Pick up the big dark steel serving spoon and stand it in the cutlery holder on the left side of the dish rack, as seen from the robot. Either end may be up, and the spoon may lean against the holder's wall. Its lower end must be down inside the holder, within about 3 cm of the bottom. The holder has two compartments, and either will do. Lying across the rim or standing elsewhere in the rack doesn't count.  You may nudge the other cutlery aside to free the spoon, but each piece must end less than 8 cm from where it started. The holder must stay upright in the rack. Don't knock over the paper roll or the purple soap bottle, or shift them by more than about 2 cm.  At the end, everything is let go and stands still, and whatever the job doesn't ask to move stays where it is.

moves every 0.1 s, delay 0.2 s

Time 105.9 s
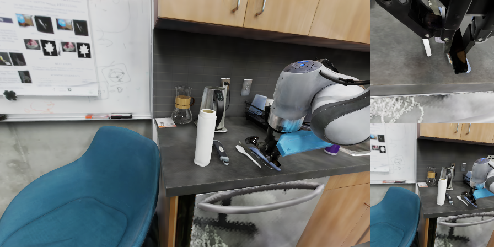C522 R585581374521593529403524493020e623446280

hold
hold
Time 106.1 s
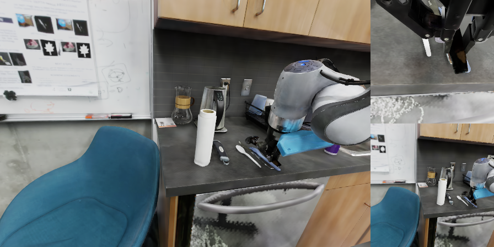C522 R585580374521593529403524493020e623446280

R502480504499507504490
R505458508498514508490
R509439515498518510490
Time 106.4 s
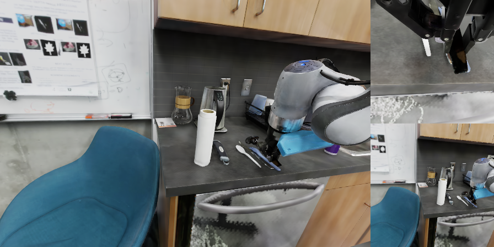C522 R585580373521594528403524494020e623446279

R510427522498520511490
R514426526498520512490
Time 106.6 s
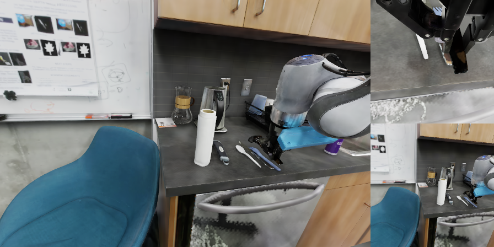C522 R587574374519595523402518503020e625447275

R517429529497521512490
R522436533496521512490
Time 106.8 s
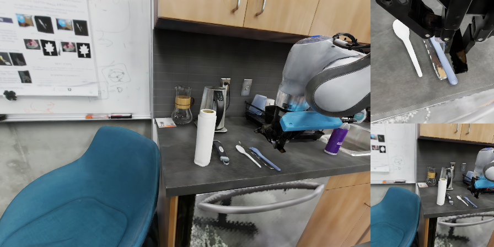C522 R589562377515597521402512513020e628447269

R525441536495521512490
R529447541495522512490
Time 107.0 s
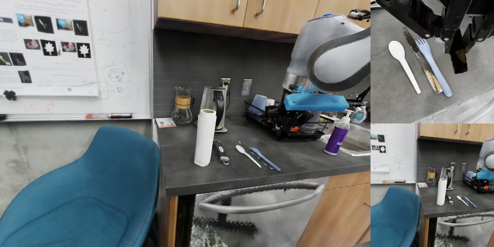C522 R592552381511598518403506524020e630447266

R534451545494522512490
R539457548494522511490
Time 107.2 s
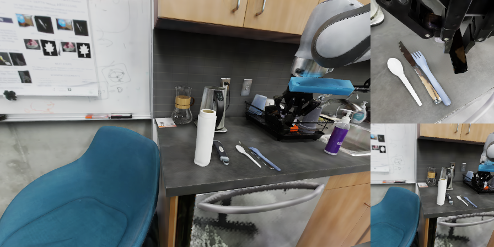C522 R596543385505599516406500534020e632448266

R542463551493522511490
R541472551493521510490
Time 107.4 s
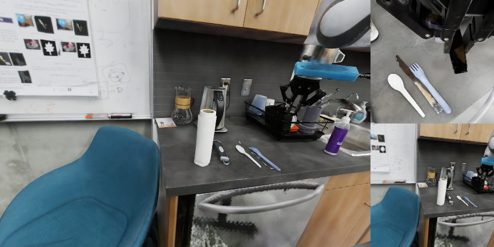C522 R601535390500599513410494544020e632447267

R539479549492519509490
R535485546493517507490
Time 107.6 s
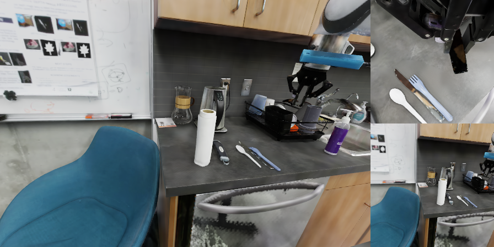C522 R607530395495599511416490553020e633447270

R535488545493517506490
R536490544493517506490
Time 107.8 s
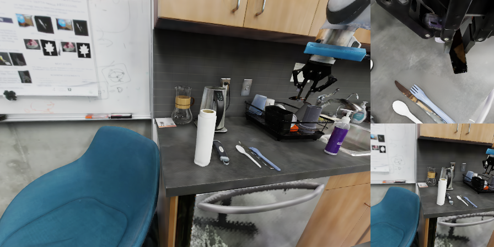C522 R613526400491599509421487560020e633446275

R535491542493517506490
R528495535494514504490
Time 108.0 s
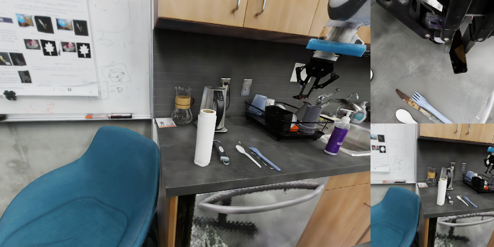C522 R617524404487599507425486565020e633446279

R525496532494512503490
R522497529494511502490
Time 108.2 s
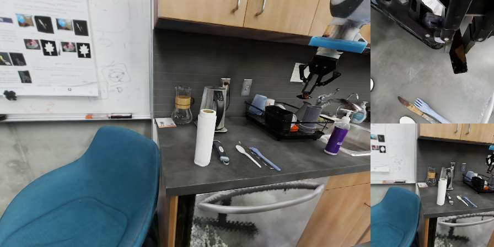C522 R621522408484598506430484570020e633446283

R521498527495511501490
R521498526495511501490
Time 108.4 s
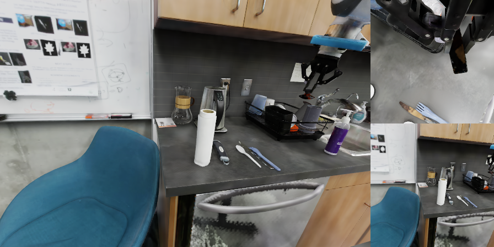C522 R623521410482598505432484572020e633446287

R519500523496510501490
R517501521496509500490
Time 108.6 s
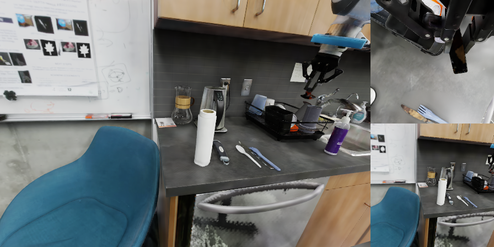C522 R626520412481598504435484574020e633446289

R516502520496508500490
R516502519496508500490
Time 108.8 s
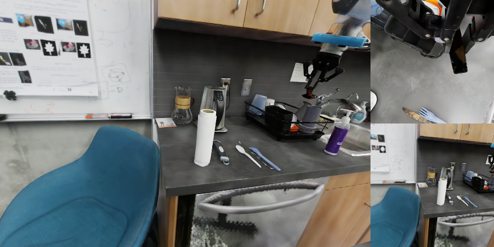C522 R627520414480598504437484576020e633447291

R516502519496508500490
R516502518496508500490
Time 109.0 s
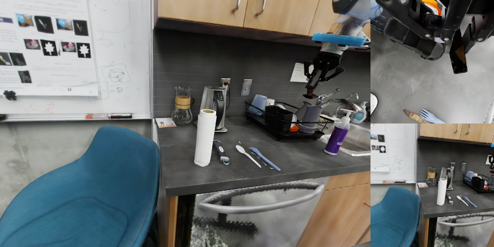C522 R628519415479598503438484577020e634447292

R514503516497507499490
R512504514497506499490
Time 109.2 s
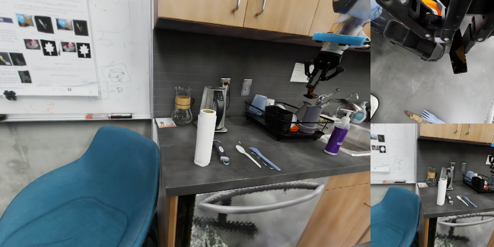C522 R629519416478598503439484578020e634447294

R510505513497506499490
R509505512497506499490
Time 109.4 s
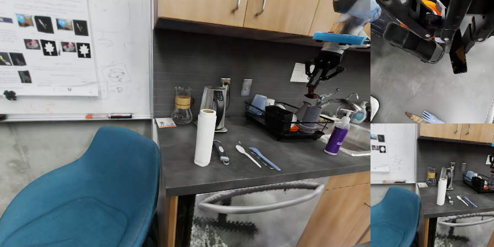C522 R630518416478598503440484578020e634447294

R509505512498506498490
R510506511498505498490
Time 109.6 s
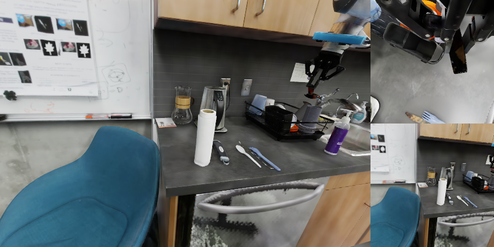C522 R630518416478597502440484579020e634447295

R509505510498504498490
R507505508498503498490
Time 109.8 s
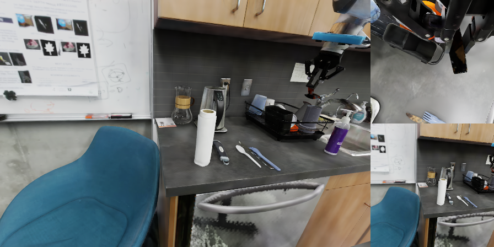C522 R630519417478598502442485580020e634447296

R504502504
hold
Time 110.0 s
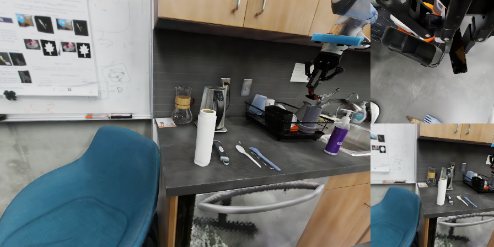C522 R632520419478598502444486581020e634448298

hold
R500498497
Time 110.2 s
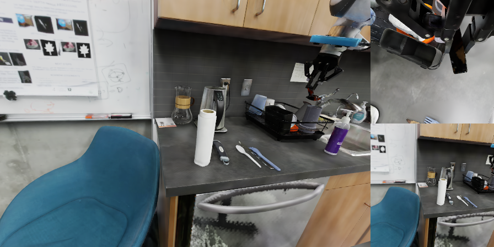C522 R632520420479598501444487582020e634448299

R500499497
R501500497
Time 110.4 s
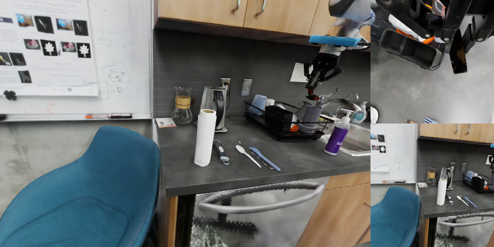C522 R632520420479598501444487582020e634448299

R501500497
R500500497
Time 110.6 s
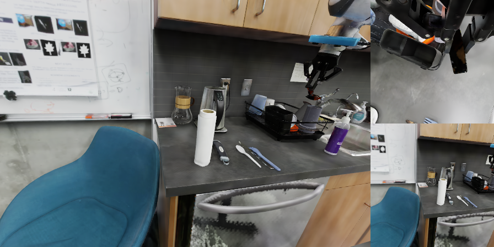C522 R632520420480598501444488582020e634448299

R500500497
R499500497
R499500497
R499501498
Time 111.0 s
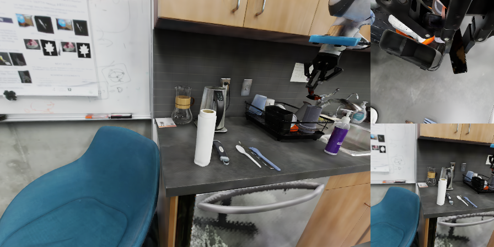C522 R632520420480598501444488582020e634448299

R499501498
R500502498
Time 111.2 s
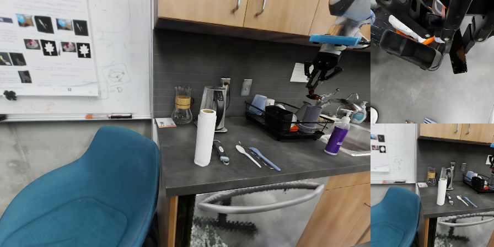C522 R632519420480598501444487582020e634448299

R500502499
hold
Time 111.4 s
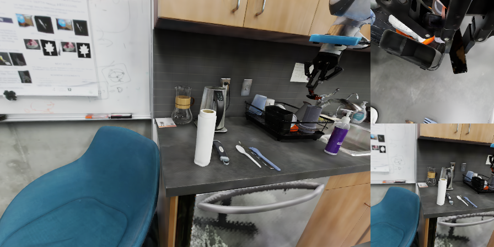C522 R632519419480598501444488582020e634448299

hold
hold
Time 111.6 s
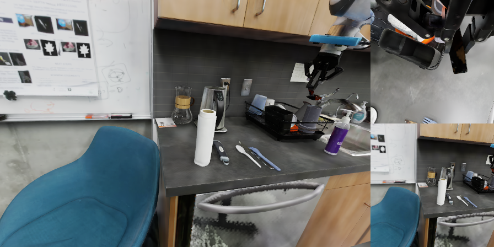C522 R632520419480598501444488582020e634448298

hold
R492492506499504506490
R484485511497509512490
R477479517495513518490
R476474521494515521490
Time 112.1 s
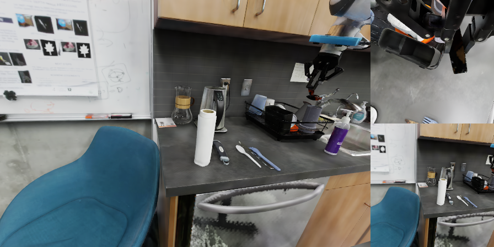C522 R630519419477597501446486583020e634448298

R478474526493516522490
R479476529492516522490
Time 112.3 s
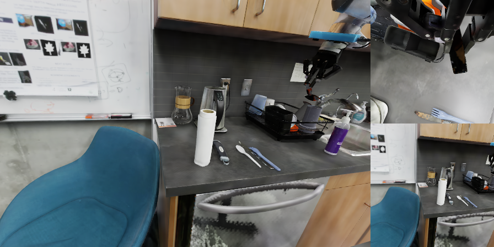C522 R626514420465594501456482588020e634448300

R480478530492516523490
R481479530491516523490
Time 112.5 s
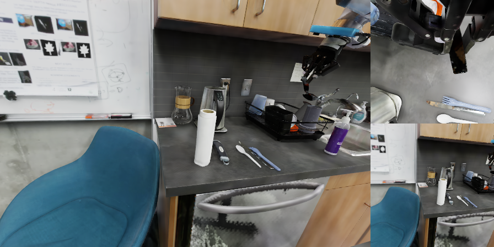C522 R623511423455589502465481592020e635449302

R483481530491516522490
R484481529491516522490
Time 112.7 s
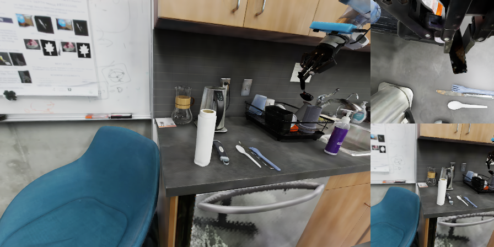C522 R620509425448585503473480594020e635449304

R486483528492516522490
R487484527492515522490
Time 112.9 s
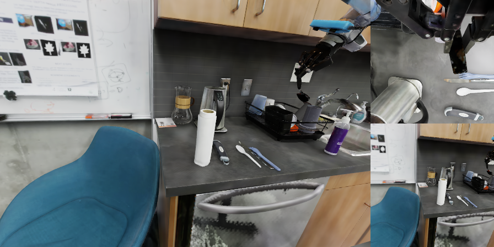C522 R618506429438578505485482597020e636450307

R490487525492515523490
R491489524492515523490
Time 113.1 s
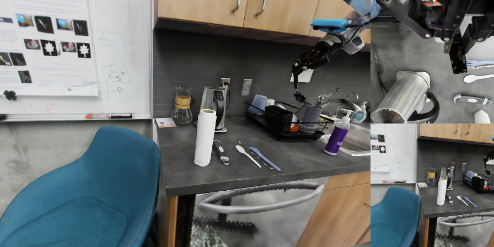C522 R616505431432573507492483598020e636451309

R494494523492516523490
R496498521492516523490
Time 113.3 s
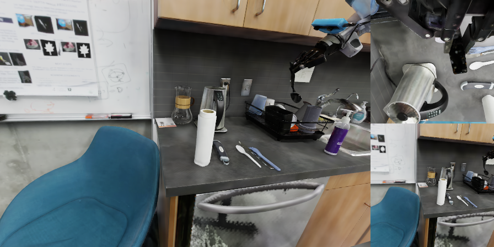C522 R615503434426566511501486599020e637451310

R499508518492516522490
R502517518493516521490
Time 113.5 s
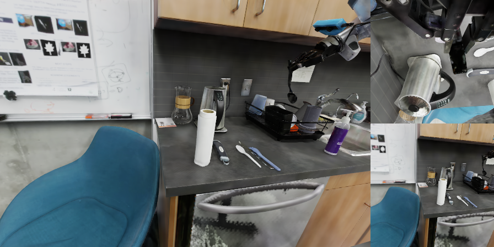C522 R614502436420558514510490599020e637452311

R505528515495512515490
R507535512497508509490
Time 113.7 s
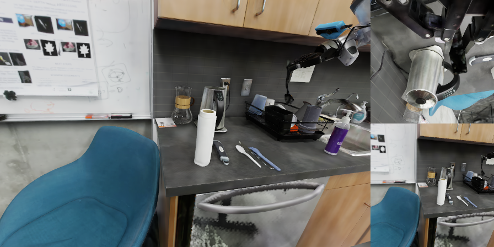C522 R614504438415550517517495598020e638452312

R509541510499504505490
R510543510500503503490
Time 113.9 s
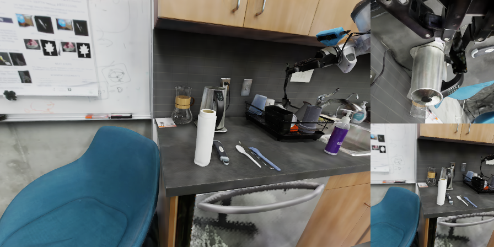C522 R615510438414546520522499598020e638453313

R509534510501502502490
R509532511502502502490
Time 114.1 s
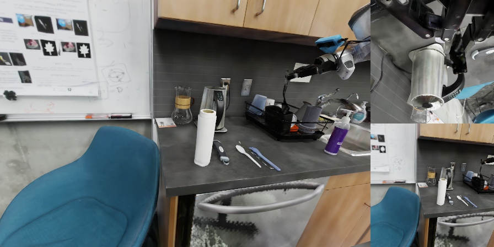C522 R616515438413546520522500598020e639453314

R509528511502502502490
R508526510502502502490
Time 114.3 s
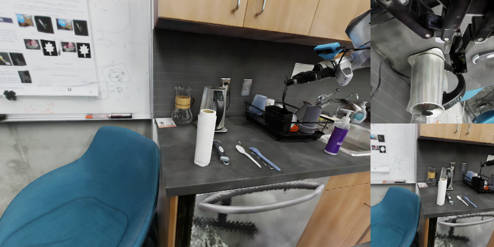C522 R617520438413546519522501598020e639454316

R508524510502502502490
R507520510502502502490
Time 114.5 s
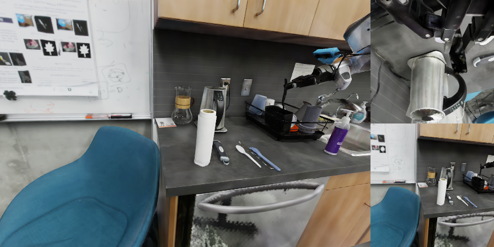C522 R617524438413546519522501598020e639455317

R507517510502502502490
R506514510502502502490
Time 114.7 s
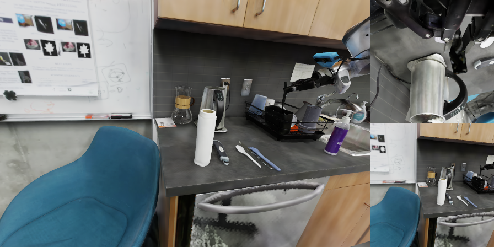C522 R618527438413546519522501598020e640455319

R506513510502503502490
R505512509502503502490
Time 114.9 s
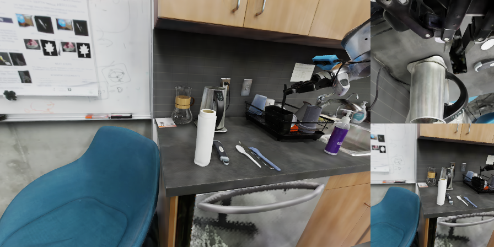C522 R619529439413546519522501598020e640456320

R505512509502502501490
R505512509502502501490
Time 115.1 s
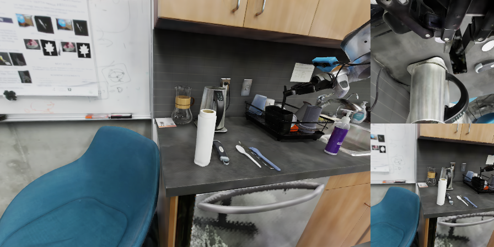C522 R619531439413545520522501597020e640456320

R504509509502502501490
R504507509502502502490
